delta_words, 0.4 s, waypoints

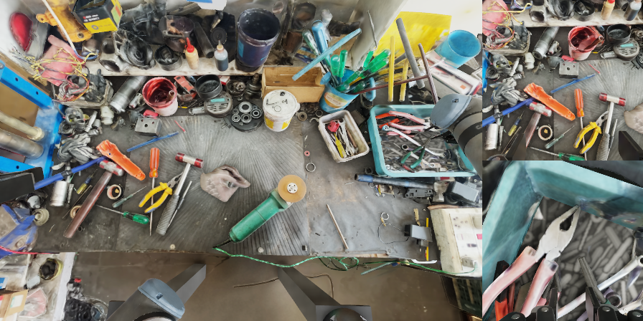R 624 717 304, -3 100 7, 45 7 -89, 30. L -371 367 88, 2 87 49, 100 -1 -2, 88. Camera 795, -1 96 28, 100 1 0

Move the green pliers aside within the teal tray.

R right 8 down 1 near 24 tipnear 4 ccw 20 tipright 2 open 1
